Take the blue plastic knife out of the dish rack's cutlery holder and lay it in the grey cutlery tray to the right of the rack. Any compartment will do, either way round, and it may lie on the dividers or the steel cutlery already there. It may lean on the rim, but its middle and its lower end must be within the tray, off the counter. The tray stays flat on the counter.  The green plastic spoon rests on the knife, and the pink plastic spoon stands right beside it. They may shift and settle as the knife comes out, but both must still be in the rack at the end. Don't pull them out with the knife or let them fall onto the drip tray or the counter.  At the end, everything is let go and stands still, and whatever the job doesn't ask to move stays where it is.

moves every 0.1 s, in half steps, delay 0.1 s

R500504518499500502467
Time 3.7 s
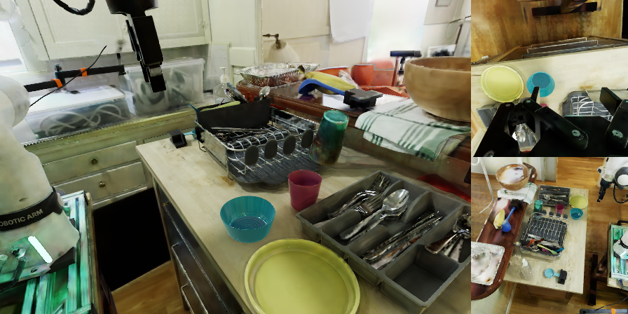C526 R463528363506600506460497592089e339462347

R501506535496498505467
R501514575495496509470
R502520610493496515480
R505526647491496519490
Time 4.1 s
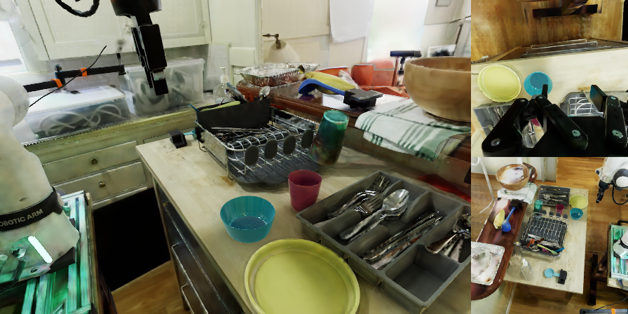C526 R463529371504600503458498591057e343460348

R509526667488496524500
R513526678486496525500
R514526682485496527500
R516526683485496529500
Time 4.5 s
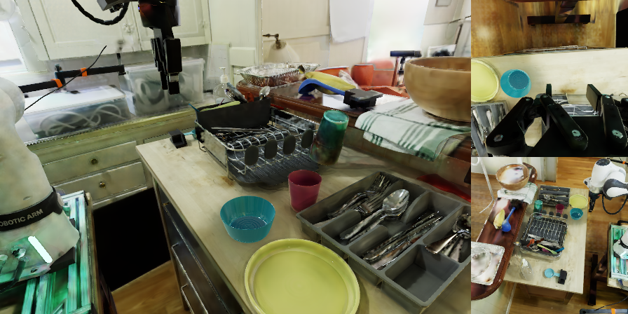C526 R462534396495600497454500589056e356454353

R516524683485496529500
R516522683485496529500
R516522686485496529500
R516522686485496529500
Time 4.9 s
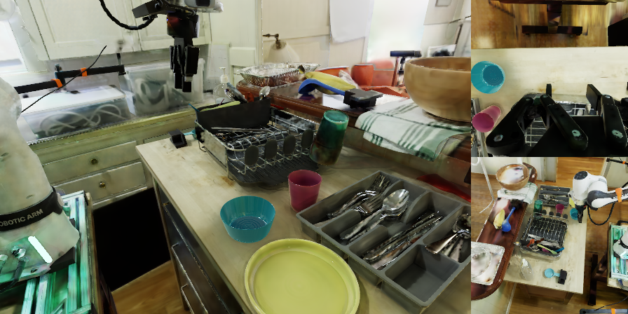C526 R463539423483598489450501586056e376450365

R516524689484496531500
R518524690484496531500
R518524690482498530500
R518522677485498527500
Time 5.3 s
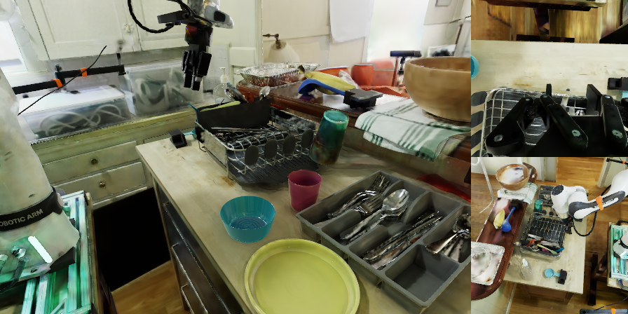C526 R464544449472594481446501584056e397454381

R517518663486498525500
R516510628489500519500
R514504597491502516500
R511494560494504510500
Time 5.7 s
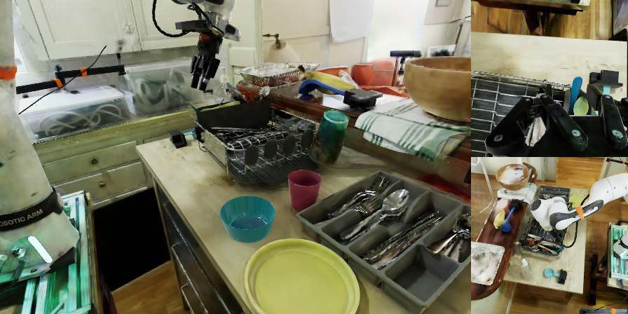C526 R465548469464590475443500582056e413463396

R508488533496504507500
R504482517
R499482510
R496482507
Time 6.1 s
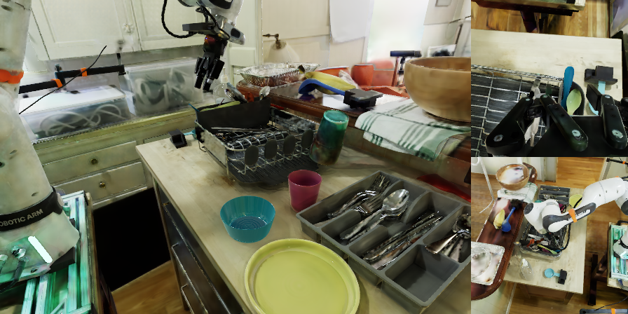C526 R467549473462589474443500582056e417468401

R495486506
R495490506
R496496505
R497500503
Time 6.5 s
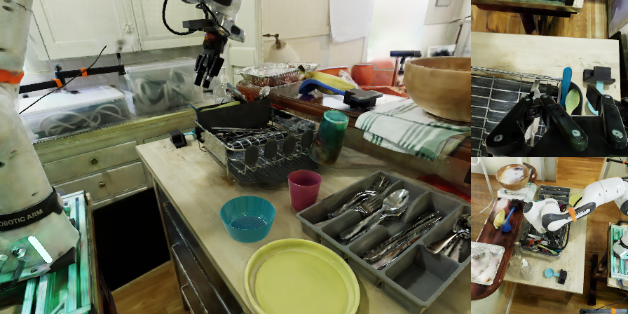C526 R466547473461588474445500583056e418468401

hold
hold
hold
hold
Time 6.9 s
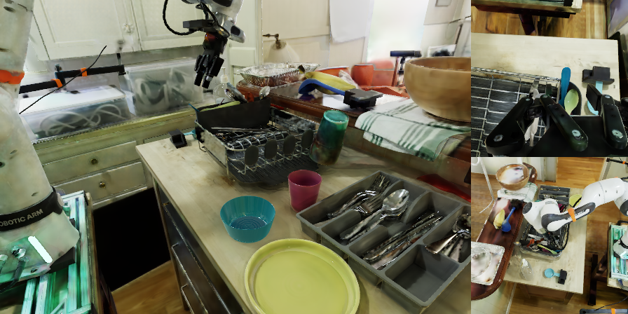C526 R466547474460588474445500583056e418468402

hold
R494508498
R488518495
R477536490501496498500
R468554485
R462568483501494496500
R459570477501494496500
R461562474502496494500
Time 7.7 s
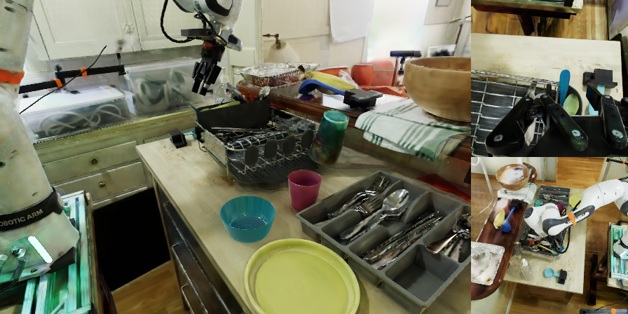C526 R462556473459587472444500583056e417468402

R467554471504496495500
R472542471505496494500
R477534472505498494500
R483520477505498494500
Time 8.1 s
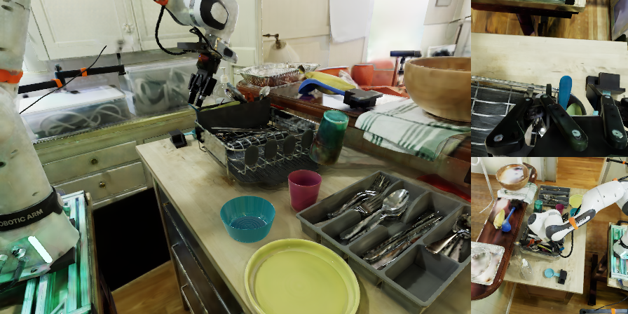C526 R458563471459587471443501582056e416467401

R487510481505498494500
R492504485507498495500
R494502489507498495500
R495502490507498495500
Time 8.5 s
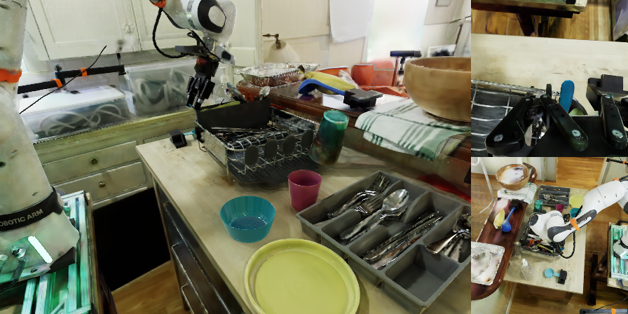C526 R457564470460587471443501582056e415466400

R496502489507496495500
R493502486
R492504485
R495506488
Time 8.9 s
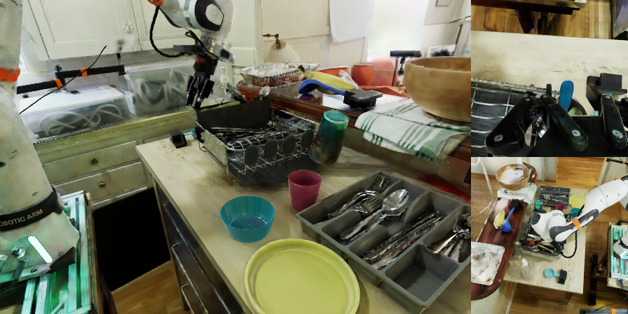C526 R457563470462589473443500582056e413464399

R498508493
R500506497
R502504501
R502500504
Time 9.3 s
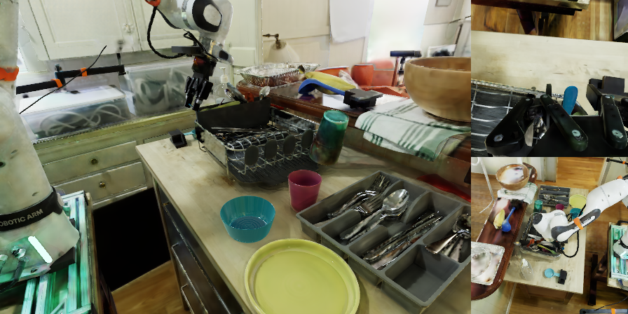C526 R456564468462589473442500581056e412463398

R502500507
R502500507
R503500505
R503500505
R505500504
R505500504
R505500504
R502500504
R502500504
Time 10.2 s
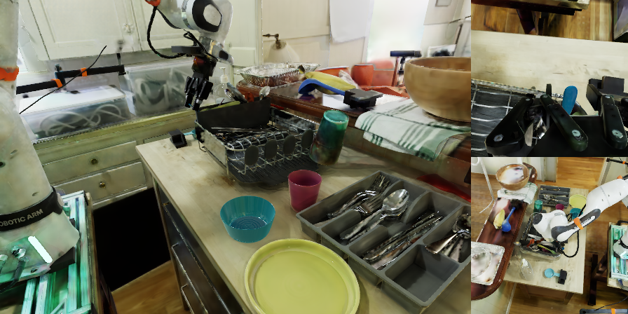C526 R456564469462589473442500581056e412463398

hold
hold
hold
hold
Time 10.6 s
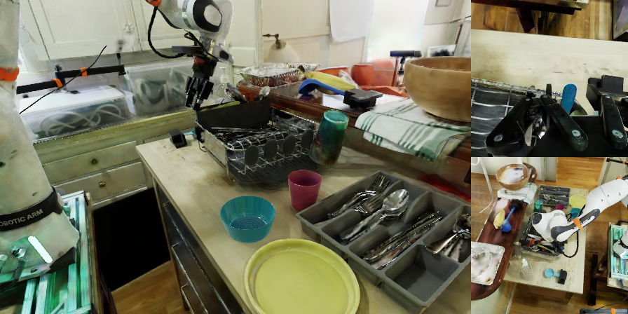C526 R457564469462589474442499581056e413464398

hold
hold
R497498497497502500460
R498498496497502500460
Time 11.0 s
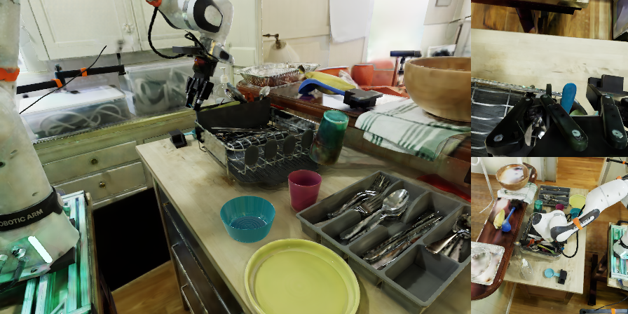C526 R457564469462589474442499581053e413464398

R498498496497502500460
R497498497497502500460
R498500499497502500468
R500500500498500499478
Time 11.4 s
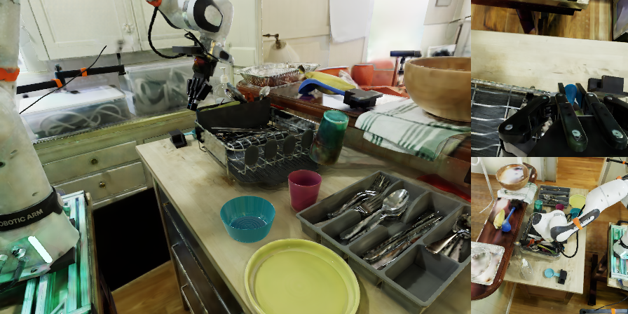C526 R457564469462588473442500582020e413464398

R500500500500500500481
R501500498500500500481
R500500500500500500481
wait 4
R491488492
R481476486
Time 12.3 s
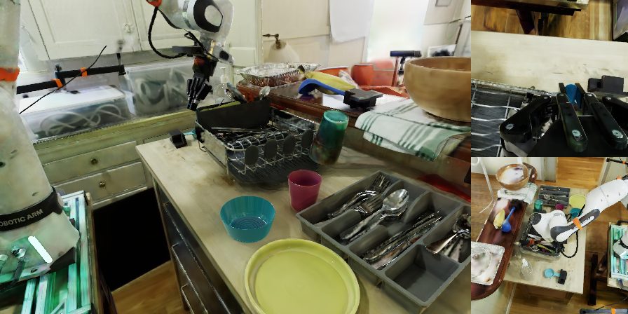C526 R457564469462588473442500582020e413464398

R466456476
R452436467
R442426457
R436422452
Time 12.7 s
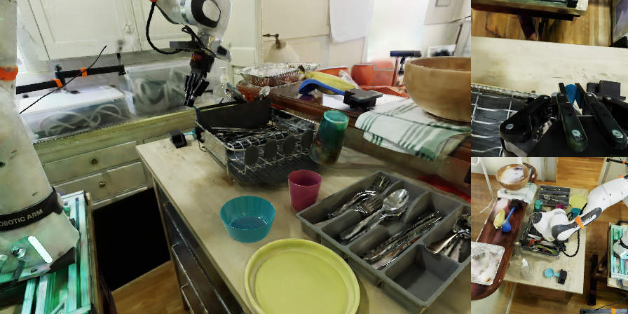C526 R453558467461588472442500581020e410461396

R431426448
R430430447
R430432447
R430436447
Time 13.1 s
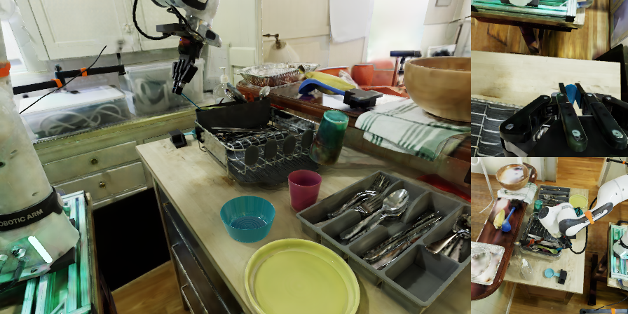C526 R445546462461588472442500581020e402456389

R431436448
R431438448
R447438433505502494490
R464438416507502492490
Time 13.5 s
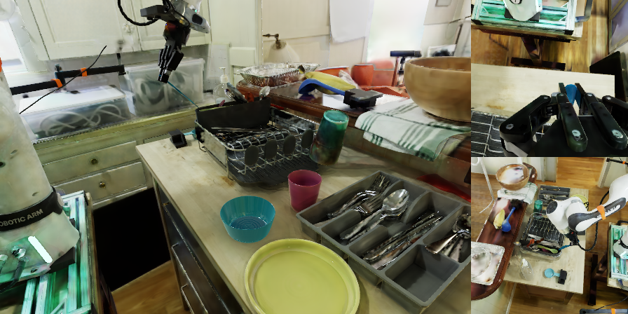C526 R438535456462588472442501581020e393452382

R516462392510502485490
R565488373516502482490
R606512359517500478490
R626528358519500475490
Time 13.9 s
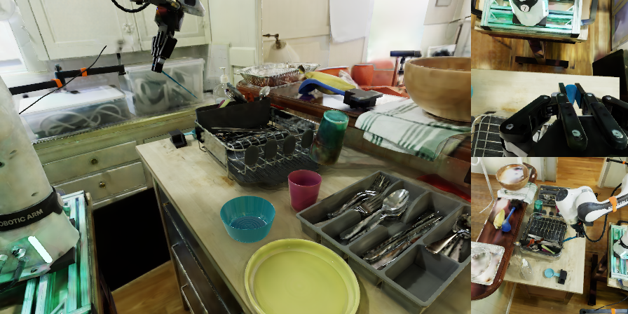C526 R444529441467591476445501583020e386450374

R630536362518498473490
R629536366519496472490
R628534370518494470490
R627530372518494470490
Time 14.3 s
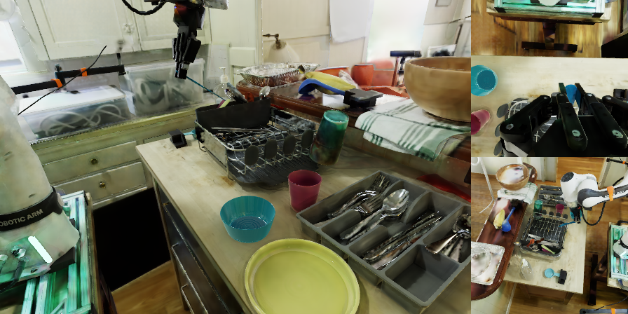C526 R466532422476596485448500585020e383449368

R627528372518494470490
R628526373516494472490
R630526374515494471490
R632526376515494471490
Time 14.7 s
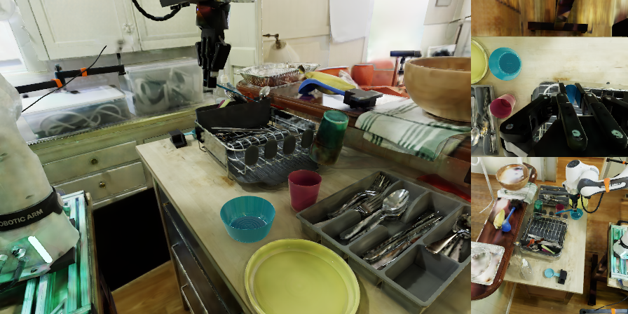C526 R486535402488599494450499586020e383449364

R633528377514494472490
R637530378512492471490
R638536381512492474490
R639538385511494475490
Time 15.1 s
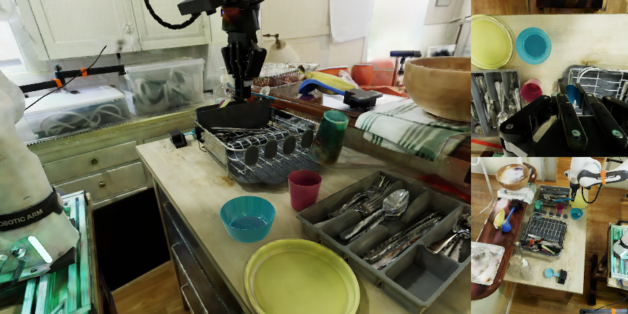C526 R505538383501600500450500587020e388450363

R640546391511494478490
R643554393510494479490
R641566395509494484490
R639576395505494485490
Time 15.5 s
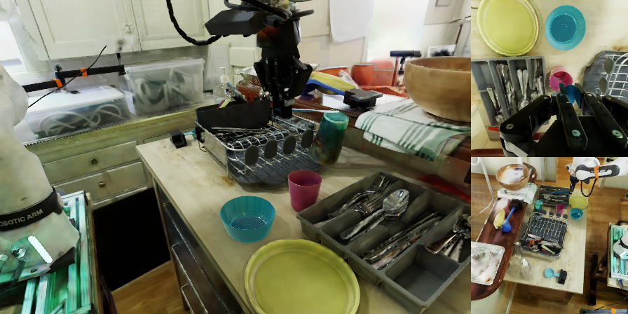C526 R523545366510599507451499587020e400452365

R637588397502494489490
R633596398501494490490
R629602400499492492490
R627604399498492493490
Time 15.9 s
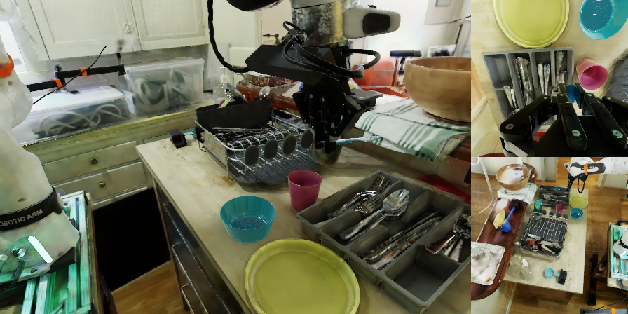C526 R539558352512599509451498587020e418459366

R618596407497492495490
R609588414498494493490
R590566435498494493490
R572548451498494493490
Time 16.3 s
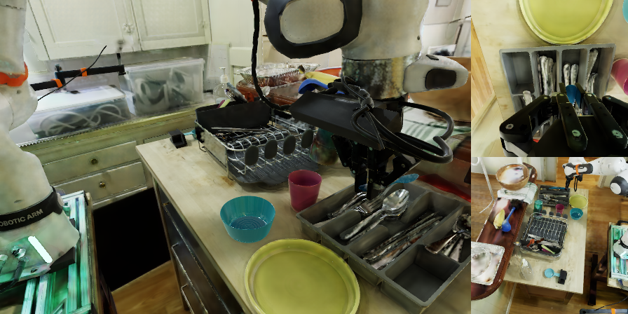C526 R552573339512599508451499587020e433470366

R552524471498492493490
R534506485501492493490
R522496493501494493490
R514494493502494494490
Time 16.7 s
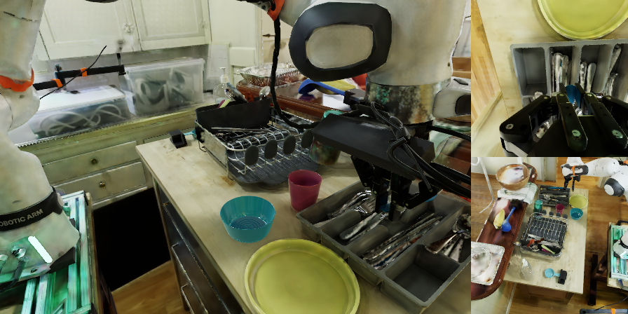C526 R557576336512599507451500587020e439475364

R508494494502494494490
R507498492501494496490
R504498493501496496490
R504500495
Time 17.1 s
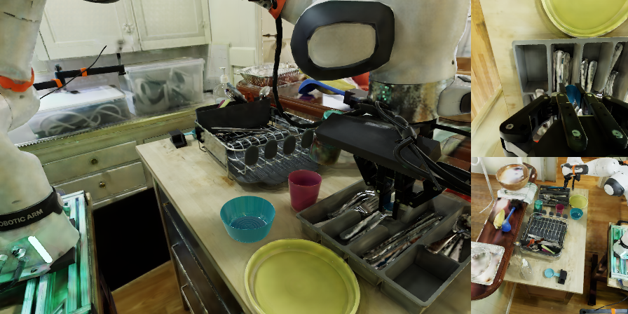C526 R558576336513599508449500586020e439475364

R504500498
hold
hold
hold
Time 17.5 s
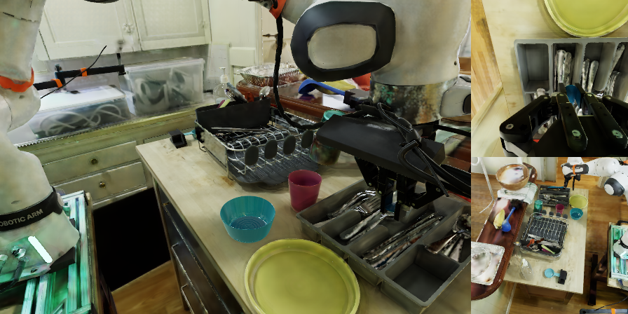C526 R558576335514599508449500586020e439475363

hold
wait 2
R500516503
R503530505500498500490
R509554511
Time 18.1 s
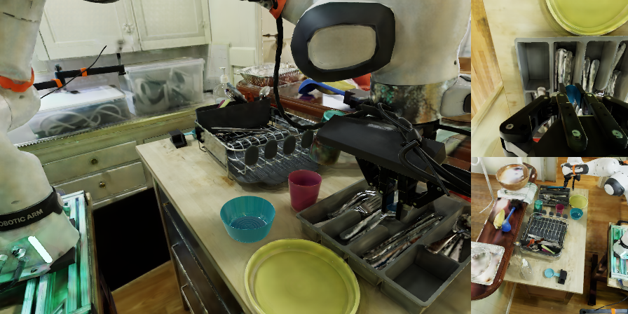C526 R559576336515599508448501586020e440476364

R514572515501496498490
R514578512
R510576506
R506566502
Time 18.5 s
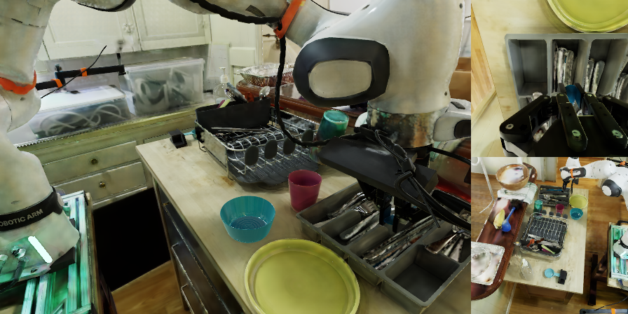C526 R561587338515598509447500585020e443480364

R504556498
R504546498
R503540500
R503524500
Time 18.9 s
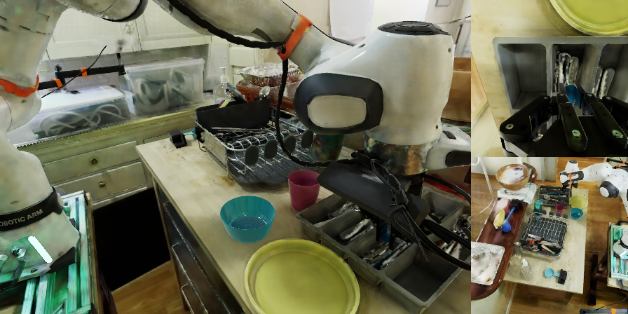C526 R561596338515598509447501585020e446483364

R503512500
R503502500
hold
hold
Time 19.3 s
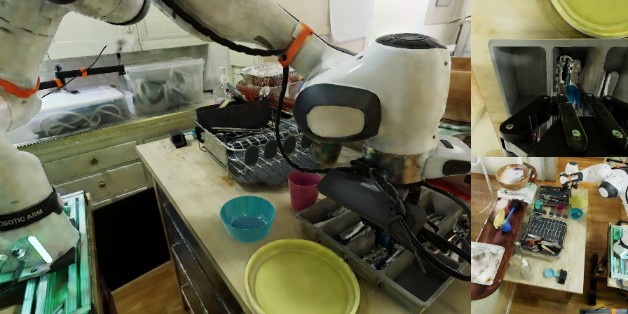C526 R561597338515598509447501585020e446484363

R502500501500498500514
R502500501500498500508
R502498501500498500508
hold
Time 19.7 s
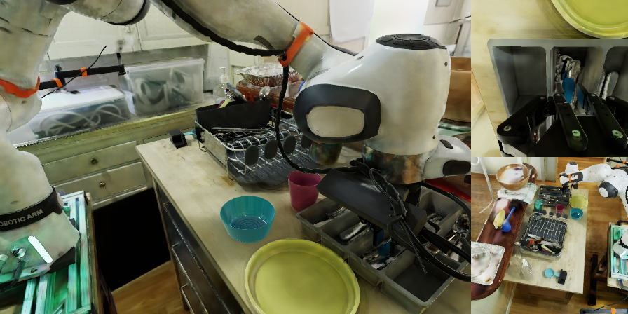C526 R561597338515598509447500584027e446484363

R502498494
R501500496
hold
hold
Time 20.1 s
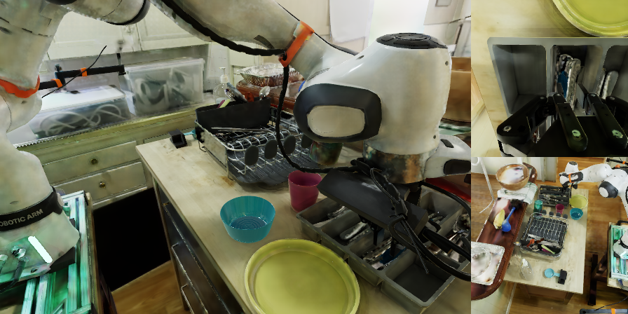C526 R561597338516598509446500584028e446484363

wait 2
R500482497
R500462497
R495426496
R489392491
R472368484
R452358482
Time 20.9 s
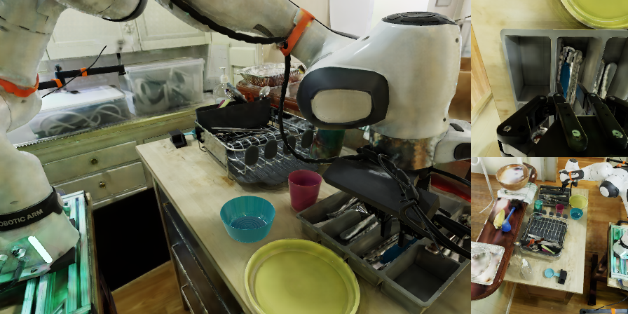C526 R563586336518598509446502584028e444481363

R447382488499502507500
R444410494499502507500
R449452501501504508500
R455484506501504508500
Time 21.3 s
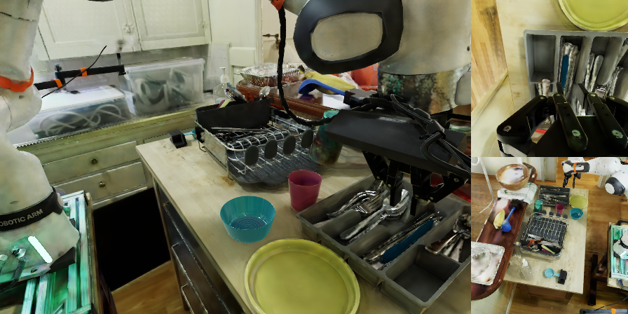C526 R561570334519598510445502583028e439475362

R461500506501504508500
R465506507498504509500
R468502507499504507500
R468500507499504507500
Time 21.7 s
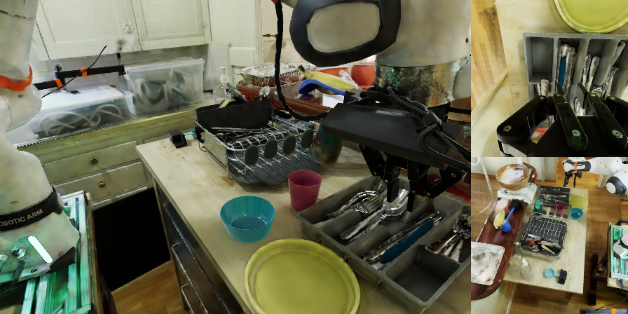C526 R559570333518598510445502583028e437473362

R474498509500504506500
R479494509
R488494508
R493496505
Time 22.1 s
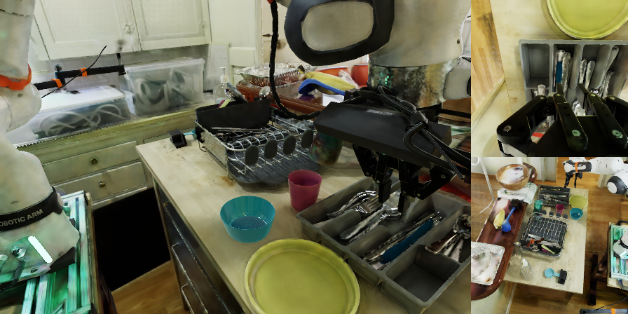C526 R556570334515598510446500584028e436472362

hold
hold
R504502495
R504502495
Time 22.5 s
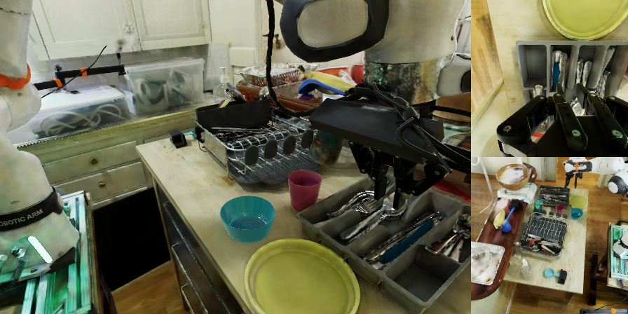C526 R555570334515598510447500584028e435471362

R505502497
R505502497
R507502498
R506502500
R506502500
R506502500
R507502498
R505502497
R505502497
R507502498
R506502500
R506500500
R504500498
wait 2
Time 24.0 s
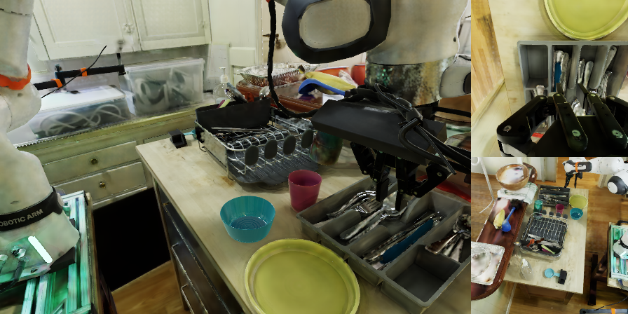C526 R556570334515598509446500584028e436472362

done
